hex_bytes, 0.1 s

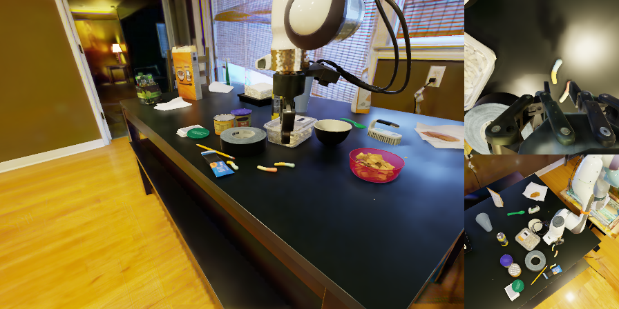R 130 235 561, 0 100 0, -14 0 -99, 35. Camera 324, -3 45 89, 100 6 0

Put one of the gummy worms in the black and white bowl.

80C80D8847FE8057E78A1
